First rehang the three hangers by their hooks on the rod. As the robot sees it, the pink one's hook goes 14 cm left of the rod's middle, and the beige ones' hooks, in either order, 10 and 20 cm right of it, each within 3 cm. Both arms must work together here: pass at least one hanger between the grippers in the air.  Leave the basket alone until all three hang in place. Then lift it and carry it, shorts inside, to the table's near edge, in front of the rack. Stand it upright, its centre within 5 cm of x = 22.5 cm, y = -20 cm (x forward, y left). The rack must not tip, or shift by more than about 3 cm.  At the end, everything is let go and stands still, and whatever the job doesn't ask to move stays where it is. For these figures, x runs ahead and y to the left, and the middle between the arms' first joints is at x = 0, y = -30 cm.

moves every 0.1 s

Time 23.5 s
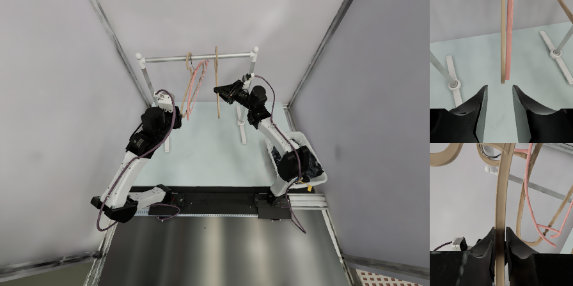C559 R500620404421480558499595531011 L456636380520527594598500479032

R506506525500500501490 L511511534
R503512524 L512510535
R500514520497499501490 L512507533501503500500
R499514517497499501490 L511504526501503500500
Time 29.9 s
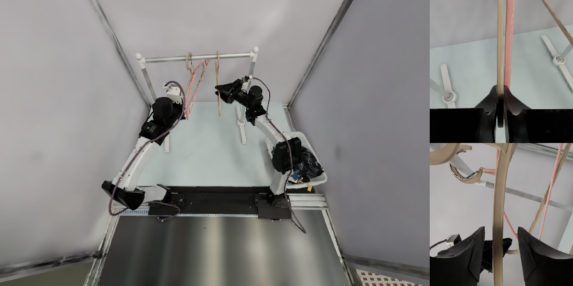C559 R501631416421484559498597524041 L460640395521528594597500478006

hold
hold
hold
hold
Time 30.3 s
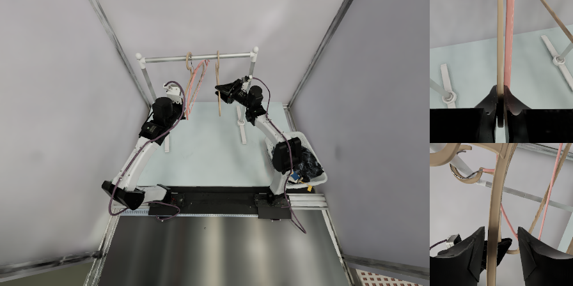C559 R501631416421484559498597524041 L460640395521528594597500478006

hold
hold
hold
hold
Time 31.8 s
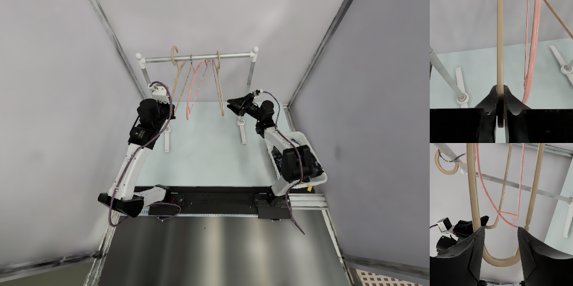C559 R516645406421487560501598522041 L449633392516520597599500483006

R527546460502494500500 L497493481501502501495
R527544458503495500500 L495495478501501501495
R526540456504495500500 L495502469501501500495
R525539456505495499500 L494510462500500500495
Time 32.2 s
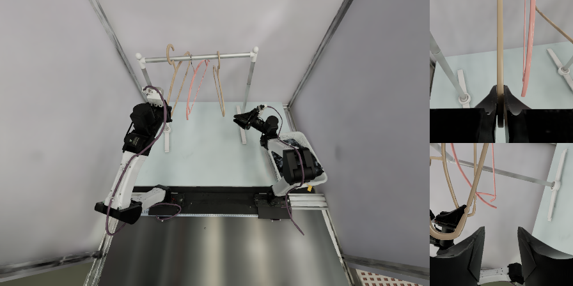C559 R527667396419491559502598518041 L447629384517515597598500482006

R524539458504496499500 L500534468495497500495
R523539459503496499500 L506552477490495499495
R518531465503496499500 L510567491486492499495
R513524471503496499500 L510572500484489498495
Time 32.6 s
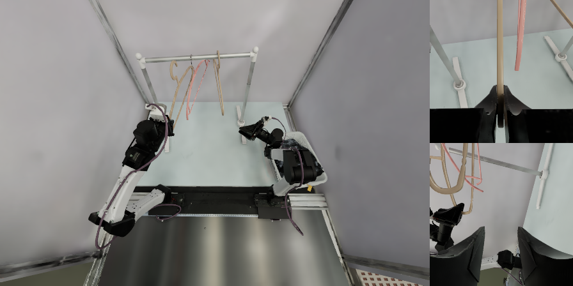C559 R535679386419492557504598520041 L450643374518521596598500482006

R505514481502497499500 L510569507485487497495
R501510487 L510563510488486496495
R499506491 L512560514489485496495
R499506493 L513557515490485496495
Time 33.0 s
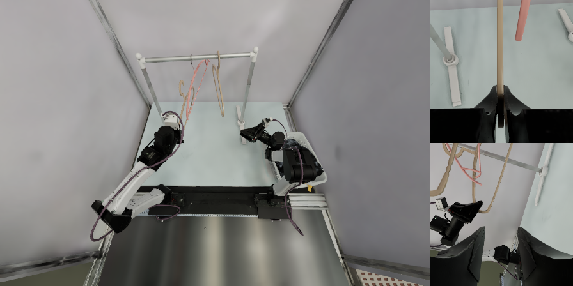C559 R536680384417490556504597523041 L453662375511534593599498489006

R499507493 L517556516491486496495
R500507494 L519556516492487496495
R500506495 L529555515493488496495
R500502497 L537553513495489497495
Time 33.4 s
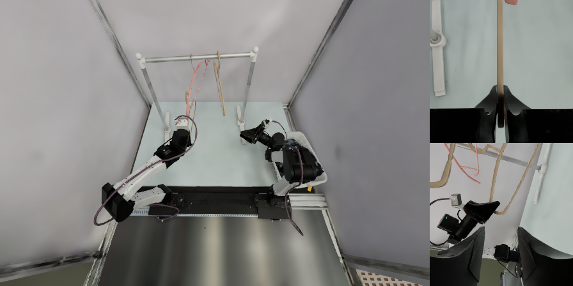C559 R536682382417491555504598521041 L462683379503546589600497498006

L549545510498491497495
L555539507500493498495
L558527504503495499495
L559516503505496499495
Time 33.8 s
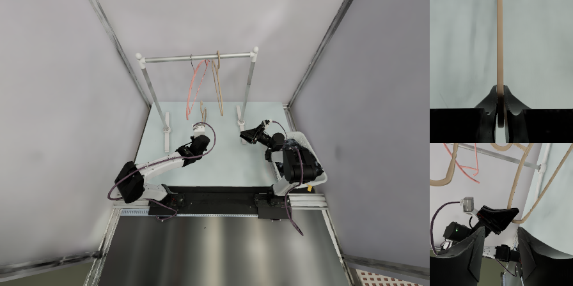C559 R536682382417492555504598521041 L478697379503550587600499497006

L561502503508497499495
L564492504510497498495
L563488503511497498495
L560487502511497500495
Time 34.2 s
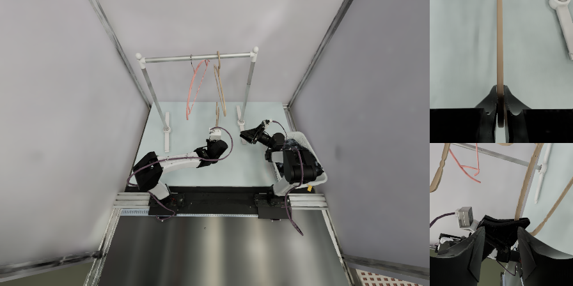C559 R536681382417491555504598521041 L501700377508545589600499492006

L555482502512496500495
L552476502512496501495
L547470502513495501495
L542467502513494501495
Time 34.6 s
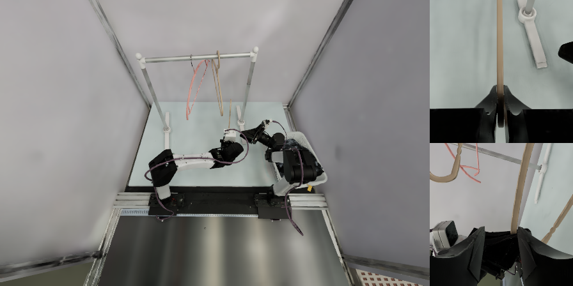C559 R536681382417491555504598521041 L520694377511536593599498489006

L530471501512494502495
L520476501510494504495
L507486502507494505495
L500493503504495505495
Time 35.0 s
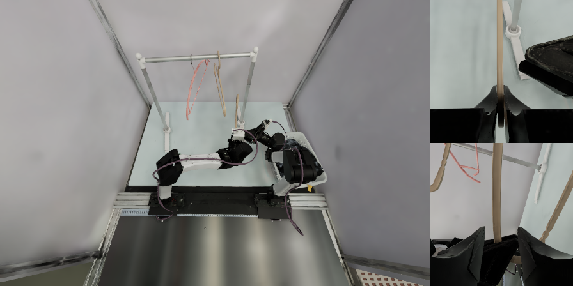C559 R536681382417491555504598521041 L528688377510528595599497490006

L497498502503495505495
L497500502502496505495
L497500501502496505495
L498500501502496504495
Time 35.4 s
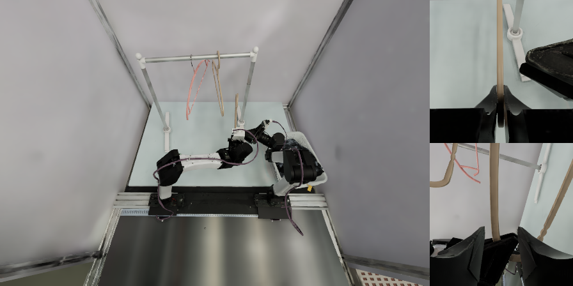C559 R536681382417492555504598521041 L528687377508527596600498492006

L498500501501497504495
L498501500500498503495
L498501499
L498502499
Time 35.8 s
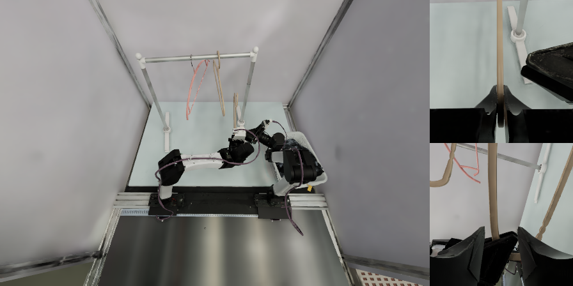C559 R536681382417492555504598521041 L527687378505526596600500494006

L499502499
hold
hold
hold
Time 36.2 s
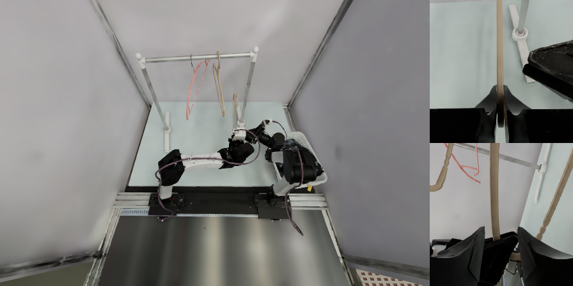C559 R536681382417492555504598521041 L527687377505526596600502494006

hold
hold
hold
hold
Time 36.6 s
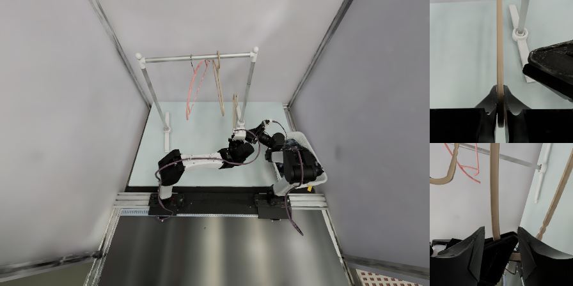C559 R536681382417492555504598521041 L527687377505526596600502494006

hold
hold
hold
hold
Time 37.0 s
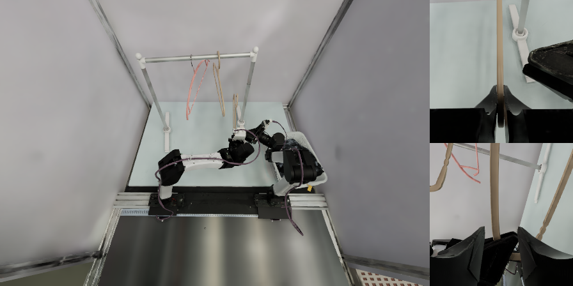C559 R536681382417492555504598521041 L527687377505526596600502494006

hold
hold
hold
hold
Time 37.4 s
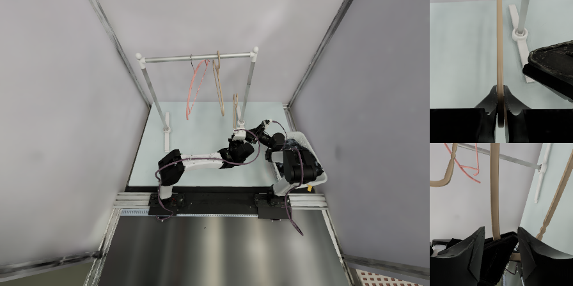C559 R536681382417492555504598521041 L527687377505526596600502494006

hold
hold
hold
hold
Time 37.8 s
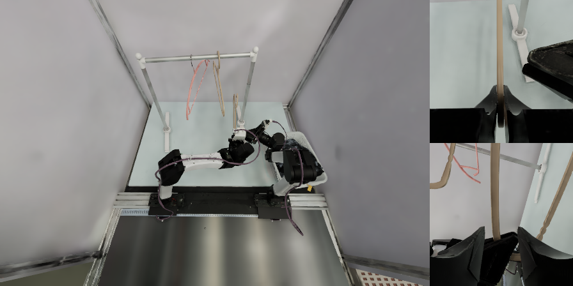C559 R536681382417492555504598521041 L527687377505527596600501494006

hold
hold
hold
hold
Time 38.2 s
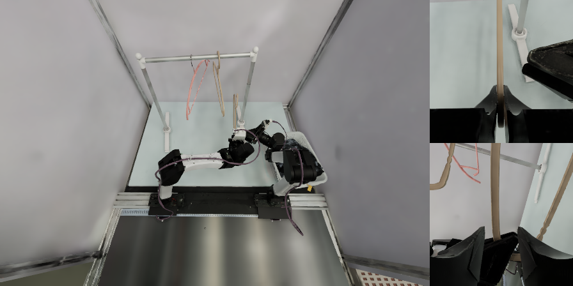C559 R536681382417492555504598521041 L527687377505527596600501494006

hold
hold
hold
hold
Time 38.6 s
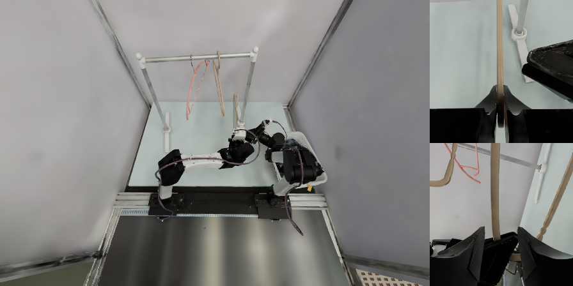C559 R536681382417492555504598521041 L527687377505527596600501494006

hold
hold
hold
hold
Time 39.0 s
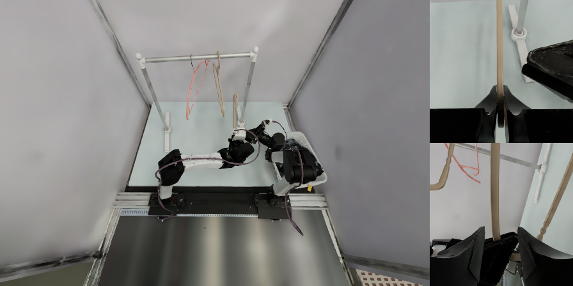C559 R536681382417492555504598521041 L527687377505527596600501494006

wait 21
R495497505500499501500
R490493510
R482489517
R475486523500498500500
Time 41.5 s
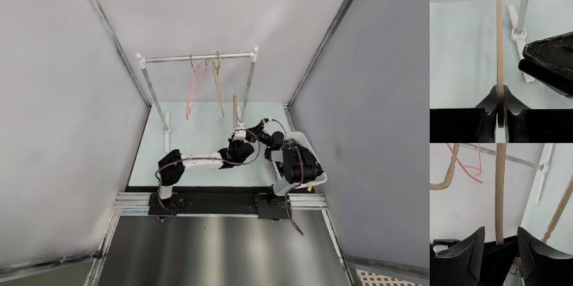C559 R534679383416490554503597522041 L527687377505527596600501494006

R473490524
R476496524
R481502521497503500500
R484503519498503500500
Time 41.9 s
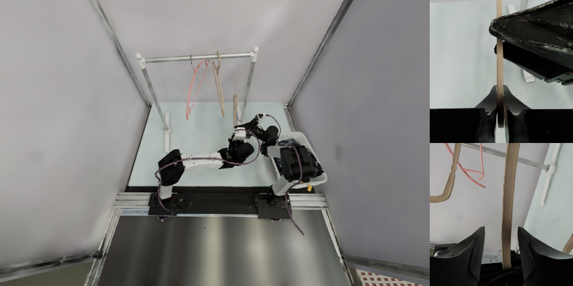C559 R527677388415491552502598521041 L527687377505527596600501494006

R489502515499503500500
R493501512
R496500509
R497500508
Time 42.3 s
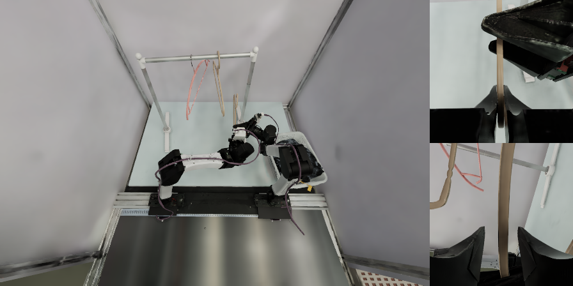C559 R525677389415491553502598519041 L527687377505527596600501494006

R497500508501502499460
R496500507501501499460
R497500506501501499471
R497498504502501500490
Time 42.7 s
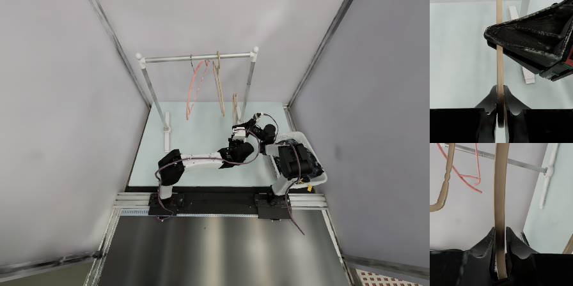C559 R525678390416492553503598519010 L527687378505526596600501495006

R499498503501501500490 L501501498
R499498503501501500490 L502501497
R500498502 L502502497
R500499502 L502502497
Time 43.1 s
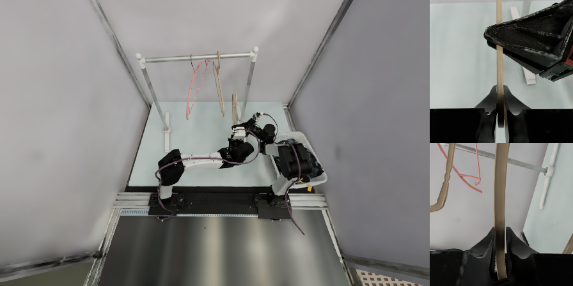C559 R524677391415492552503598520011 L526687378504526597600501496006

R501499502 L503502497
R501499502 L503502497
R501499502 L503502497
R501499502 L502502498
R501499502 L502502498
R501499502 L502501498
R501499502 L502501498
R501499502 L502501498
R501499502 L501501498
R501499502 L501501498
R501499502 L501501498
R501499502 L501501498
R501499502 L501501498
R501499502 L501501498500501501527
R501499502 L501501498500501501527
L501501499500500500523
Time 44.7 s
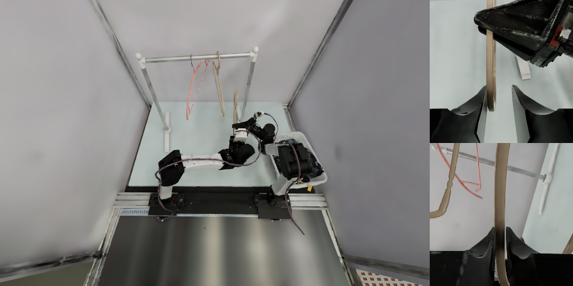C559 R525677393418491556503598520011 L529687376508527596600501491030

R498502493500497499490 L493499507501497500500
R498502491499496499490 L490498511502495500500
R498502491499495499490 L491498510502495500500
R498502491499495499490 L493498508502496500500
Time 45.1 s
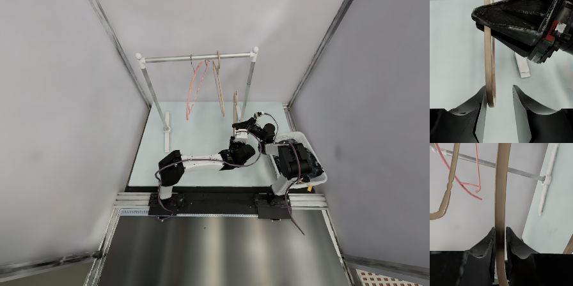C559 R525677394418491557503598520011 L529688375509528596600501491032

R498501492500496500490 L493496498502496500500
R499501493500497500490 L494493487502497500500
R499500495 L493489468
R500500496 L491485454
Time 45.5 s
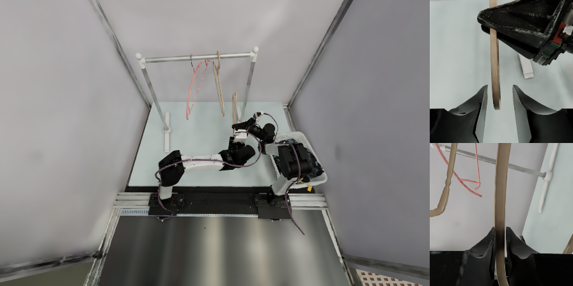C559 R524677392417492555503598520011 L528688375506527596600502493032

R501491497501498500490 L474472458498502500500
R501482499502498501490 L455460472496503500500
R502462501504497501490 L436452497496503499500
R503442503506495502490 L430454511496503500500
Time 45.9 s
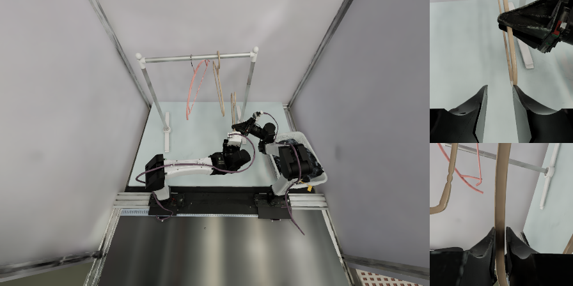C559 R524674391415491552503598521011 L517675365510528595599499490032

R504424505507494503490 L433462518496505503500
R507419505506494503490 L440470519496507506500
R507424503503494502490 L446474518495509508500
R507429502499494501490 L447474517495510508500
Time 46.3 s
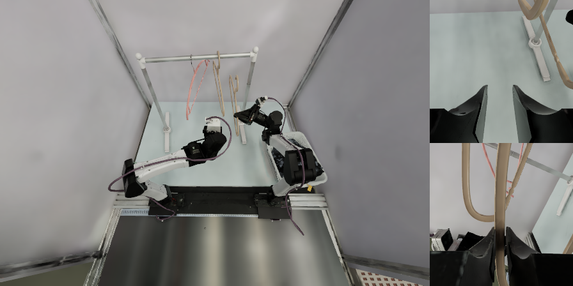C559 R525652392412484545499595532011 L499663372510529595599497490032

R507431501497494500490 L448473516496511507500
R508431500496494500490 L450471515497512506500
R507439507495495500490 L454469514499512504500
R505449514494496500490 L458466514501513503500
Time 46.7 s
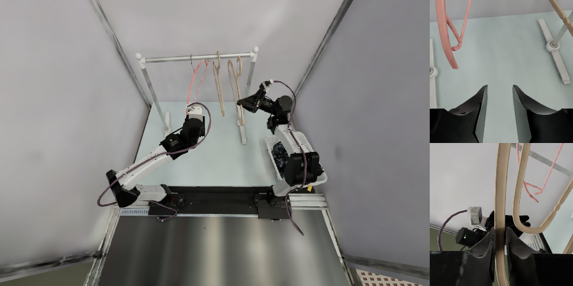C559 R526627392409482537497593538011 L477654381511533594599501488032

R502469524493498500490 L462464513502513502500
R501490533490500500490 L465464512504513501500
R501507530488501500490 L475469508504513500500
R502510522489502500490 L484474505504512500500
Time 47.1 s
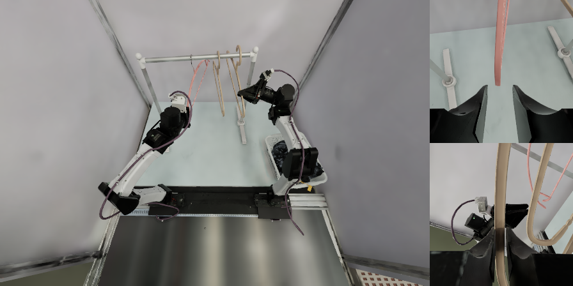C559 R526622398408483535497594535011 L461646387513531594599502486032

R503504513493502501490 L498481500503511500500
R503498508496502501490 L506485497503510500500
R503497508497502501490 L509488496503508499500
R503497508498502501490 L508489496503506499500
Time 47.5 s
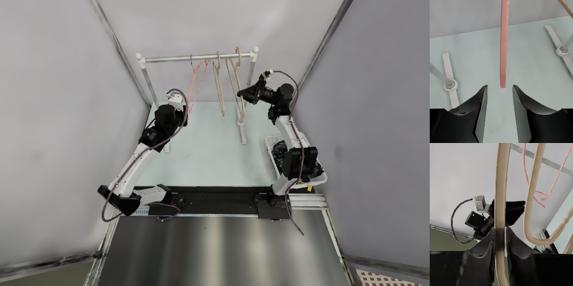C559 R526622399408484535497594533011 L461645388518532593598502480032

R503498507 L506488496503505499500
R502501507 L506488496503504498500
R501503506 L504488497503503498500
R500501504 L502489498502502498500
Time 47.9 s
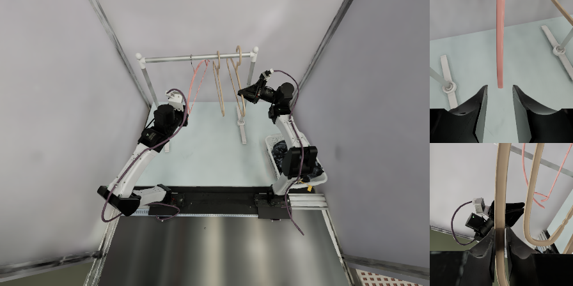C559 R527622400408485536496595531011 L461643387521530593597502478032

R500499502 L501492499
R501497501 L501497500
R501497500
R500497500 L500503501
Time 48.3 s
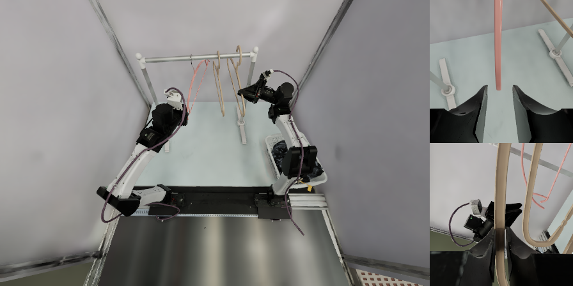C559 R527622400408485537496595530011 L462641387522529593597501476032

L500503501
L500503501
L499503501
L499503501
L500503501
L501503500
L500502500
L500503501
L500502501
L500502501
L500502501
L500502501
L500502501
R503500506500501500490 L501504508501500501500
R505501512 L503507516502500501500
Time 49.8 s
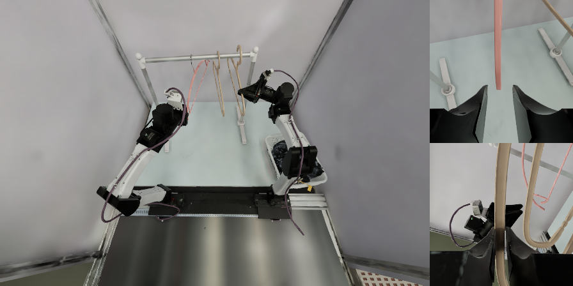C559 R527621401409484537496595531011 L462641387522529593597501476032

R506504519500502500490 L505509525504500501500
R507510524498503500490 L507511531505500501500
R504518525495502500490 L508511535506501501500
R501519523495501500490 L509508536507501501500
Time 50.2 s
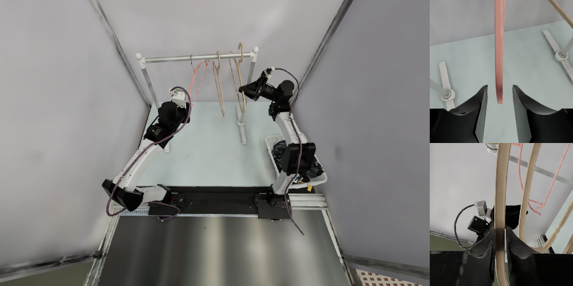C559 R528623406409484539497595531011 L463646395520529594597503478032

R500518521495501500490 L508504533508502501500
R499518521495501499490 L508502530507502500500
R499519517495501499490 L507499524506502500500
R499520513495501499490 L507498521505502500500
